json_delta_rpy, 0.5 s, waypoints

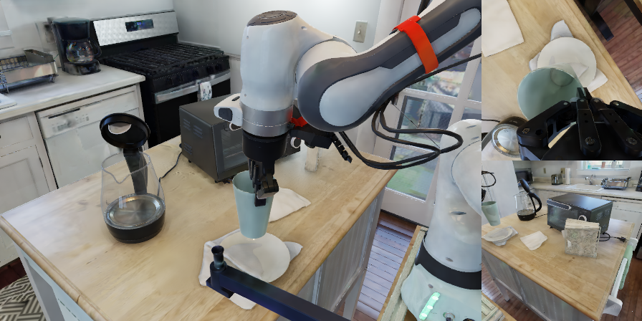R 341 188 207, 10 -8 -99, -74 66 -12, 3. Camera 35 673 611, 51 -71 -48, -81 -59 0

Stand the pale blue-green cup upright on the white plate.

{"arm": {"position": {"x": -1.7, "y": 2.7, "z": -62.2}, "rotation": {"roll": -0.1, "pitch": 0.3, "yaw": 0.0}, "grip": 0.00}}
